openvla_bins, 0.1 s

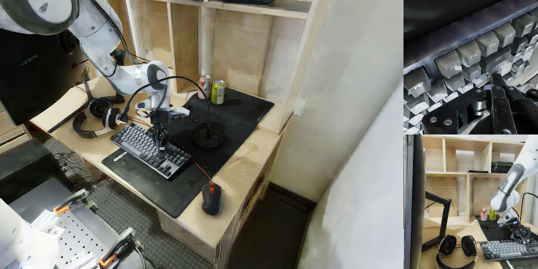R -157 74 813, 4 100 -1, 57 -3 -82, 0. Camera 628, 0 -76 -65

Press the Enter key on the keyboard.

127 117 119 128 128 128 1
